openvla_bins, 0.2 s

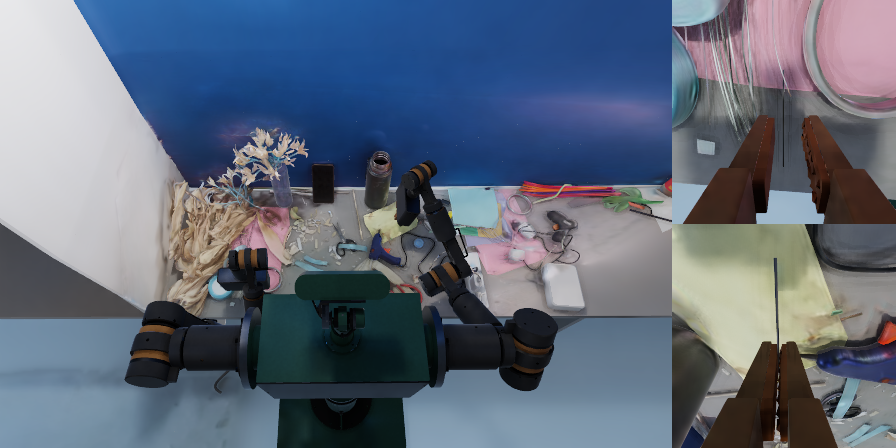R 212 -26 1376, -19 47 86, -4 87 -49, 1. L -277 209 1285, -4 42 91, 100 -2 5, 12. Camera 1266, -1 -49 -87

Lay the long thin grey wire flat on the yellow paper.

146 122 130 128 124 122 0 128 128 128 128 128 128 42
